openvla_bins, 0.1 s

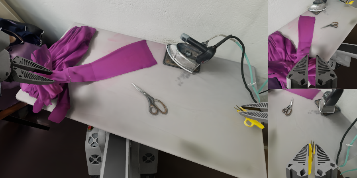R 480 93 487, -33 10 94, 66 -69 30, 26. L -326 -46 430, 36 19 91, 44 83 -35, 35. Base. Camera 552, 2 -39 -92

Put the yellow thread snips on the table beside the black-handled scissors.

117 124 125 128 128 128 0 128 128 128 128 128 128 76 128 128 128
